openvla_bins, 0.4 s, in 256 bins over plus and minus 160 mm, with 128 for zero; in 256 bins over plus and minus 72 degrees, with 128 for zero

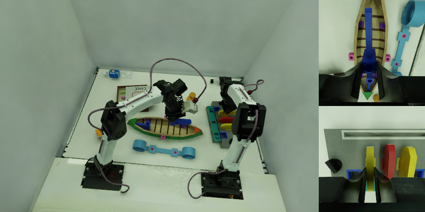R 419 32 1021, 54 47 70, 1 82 -57, 14. L 76 65 904, 40 57 72, -8 80 -60, 28. Camera 944, 2 -56 -83

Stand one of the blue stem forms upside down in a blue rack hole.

128 132 135 128 128 128 0 145 77 143 100 116 73 0
